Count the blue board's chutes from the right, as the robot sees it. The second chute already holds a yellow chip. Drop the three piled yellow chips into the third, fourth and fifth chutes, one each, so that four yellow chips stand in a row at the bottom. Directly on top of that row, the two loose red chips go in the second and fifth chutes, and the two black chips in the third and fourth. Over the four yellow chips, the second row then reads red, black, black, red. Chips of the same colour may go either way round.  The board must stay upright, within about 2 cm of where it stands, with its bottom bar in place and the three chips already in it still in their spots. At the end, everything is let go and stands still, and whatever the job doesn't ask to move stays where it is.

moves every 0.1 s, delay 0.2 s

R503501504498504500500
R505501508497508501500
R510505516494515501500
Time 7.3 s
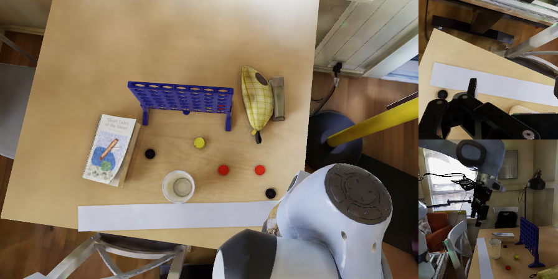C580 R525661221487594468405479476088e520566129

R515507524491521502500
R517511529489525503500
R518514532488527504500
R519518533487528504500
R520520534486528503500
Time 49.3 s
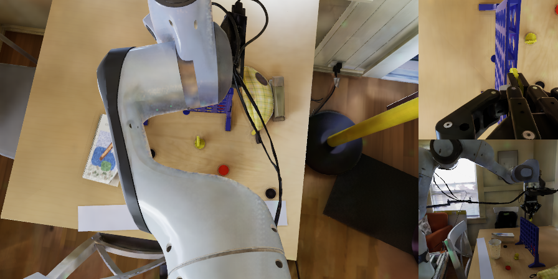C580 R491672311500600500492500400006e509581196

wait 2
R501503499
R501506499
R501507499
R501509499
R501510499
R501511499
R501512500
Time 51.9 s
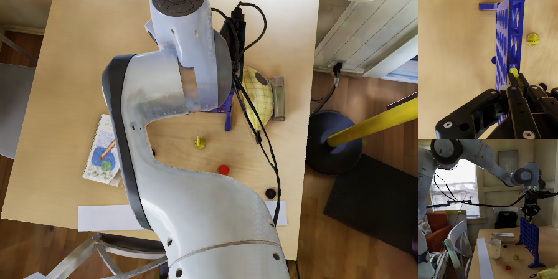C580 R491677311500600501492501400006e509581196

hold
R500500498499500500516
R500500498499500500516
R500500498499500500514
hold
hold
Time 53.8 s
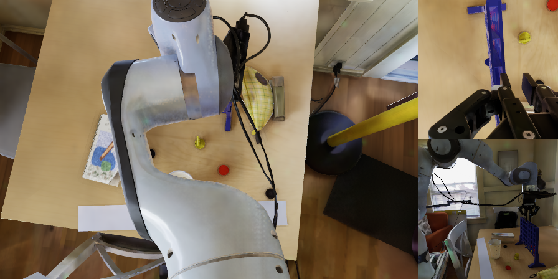C580 R491676306500600498480498402021e510579193

R498511474503527507500
R499517474503527507500
R500522473503527506500
R501530474503526506500
R501537475503525506500
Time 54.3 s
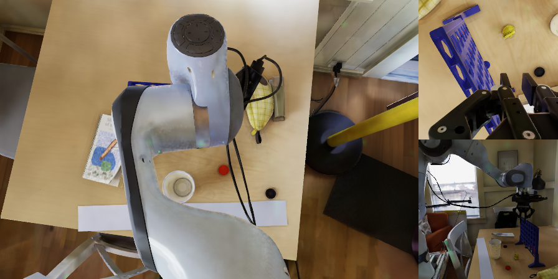C580 R491679297494600499450496413021e511574185

R500532481503520505500
R501535485503518505500
R501537489503518505500
R501537491503517504500
R501539495503520504500
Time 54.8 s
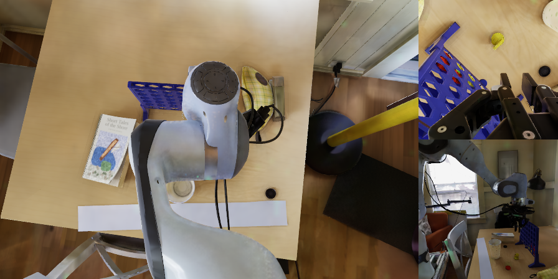C580 R492692288489599502429494430021e511572182

R500542499503523505500
R499541502503525505500
R499539504502526505500
R499535506502527505500
R498531507502527505500
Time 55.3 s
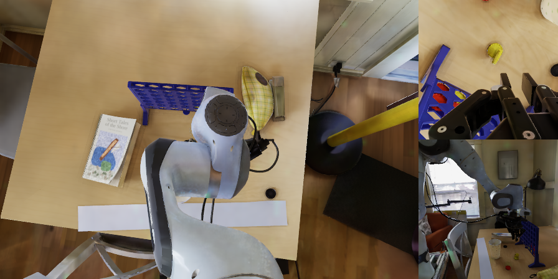C580 R493706284485599506414490450021e511574185

R498529508502527505500
R497528508502527504500
R496528508502523503500
R496526508502519503500
R496524509503514502500
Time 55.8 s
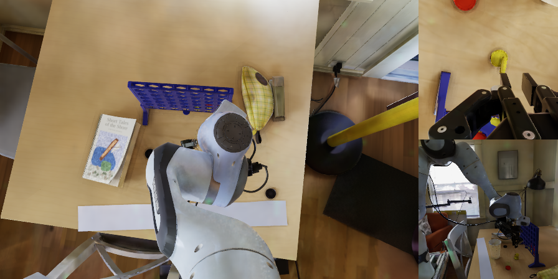C580 R493718284482598512403484484021e510577190

R496521509503511502500
R497515508502508501500
R497513508502505500500
R497512509502504500500
R496512510503503500500
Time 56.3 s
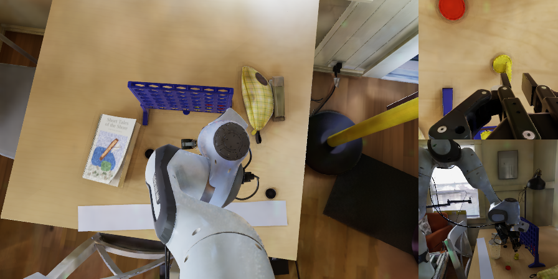C580 R493723284482597514402482495021e509580194

R495514510503502500500
R495514510502502500500
R496512510
R496509511
R497506512503502501500
